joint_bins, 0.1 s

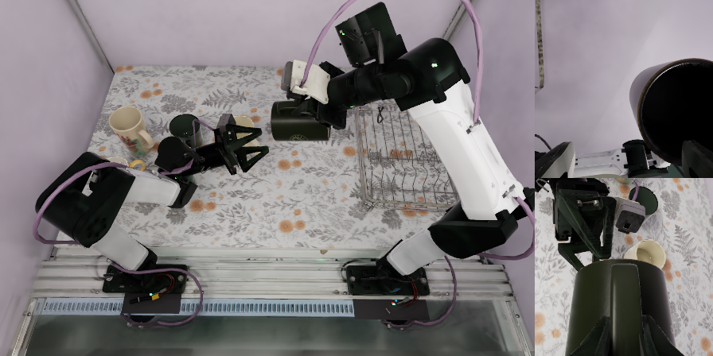R joints 40 86 117 -79 -16 -46, 236 -55 381, 32 62 -71, 94 -10 33, 14. L joints -30 89 26 83 46 -110, 249 20 255, 20 -95 23, 6 25 97, 62. Camera -186 7 846, 50 -1 -87, 1 -100 1

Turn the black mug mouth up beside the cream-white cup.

128 128 128 128 128 128 0 126 125 131 117 124 133 171
